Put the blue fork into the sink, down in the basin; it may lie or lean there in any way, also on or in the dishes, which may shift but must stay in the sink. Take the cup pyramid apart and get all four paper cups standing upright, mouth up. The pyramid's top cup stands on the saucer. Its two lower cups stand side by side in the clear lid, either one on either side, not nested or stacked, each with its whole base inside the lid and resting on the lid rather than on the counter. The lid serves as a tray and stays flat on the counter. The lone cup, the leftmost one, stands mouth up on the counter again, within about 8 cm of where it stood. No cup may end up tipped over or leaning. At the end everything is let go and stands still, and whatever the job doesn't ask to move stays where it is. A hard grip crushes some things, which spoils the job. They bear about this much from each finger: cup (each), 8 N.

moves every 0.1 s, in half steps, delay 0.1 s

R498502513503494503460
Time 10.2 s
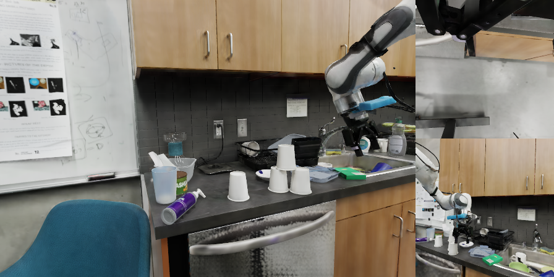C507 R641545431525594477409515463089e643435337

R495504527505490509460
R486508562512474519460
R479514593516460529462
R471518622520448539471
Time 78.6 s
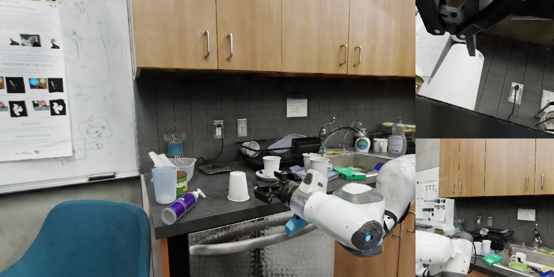C507 R545559430462492592410526465089e682538404

R412544472475498532500
R434532482481500523500e405490536
R465524494487502512500e438486524
R483518499491502502500
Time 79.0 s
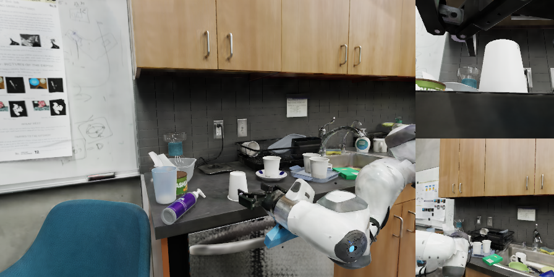C507 R531566424460498591408501460089e665542411

R496514504
R501512504
R503512503
R503510503
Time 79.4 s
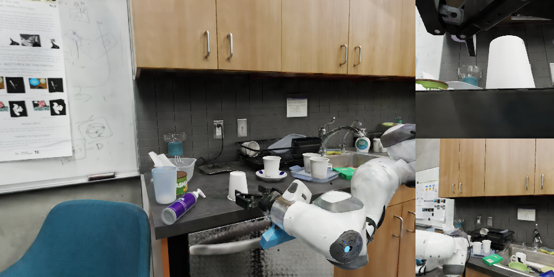C507 R529567424460499592408498460089e662541412

R501506501
hold
R497500497
R496500496
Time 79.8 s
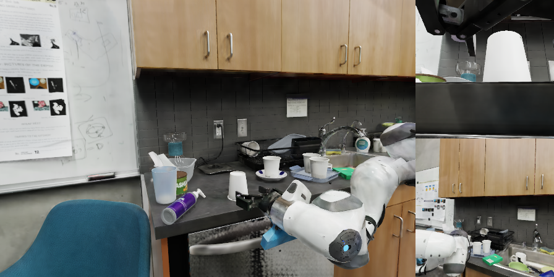C507 R530568425461501592408500461089e662540412

R499500496
hold
hold
hold
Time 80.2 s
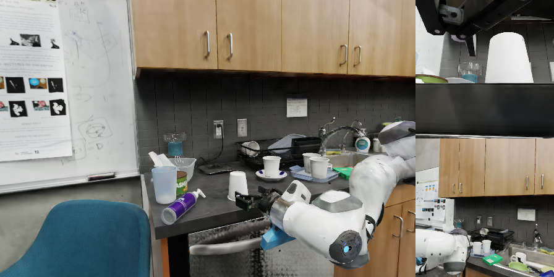C507 R529568424460500592408501460089e661539413

hold
R497502508
R494500517
R486500538e481460515
R475500556e477448519
R466498567
R459494571504496502500
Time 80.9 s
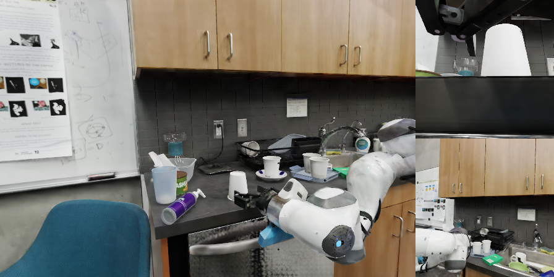C507 R529569429463502593407500463089e660537414

R458498563504494502500
R462504559e480466511
R470508544e483470508
R473510533
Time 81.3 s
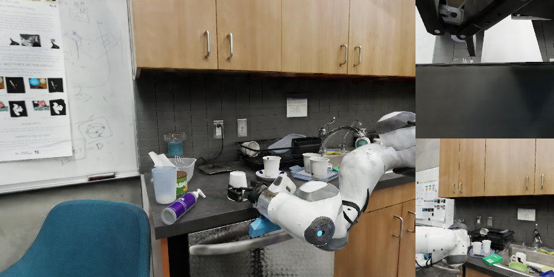C507 R525567438463500593407499463089e658532416

R478508518500494497500
R483510508500494497500
R487512504
R489514502
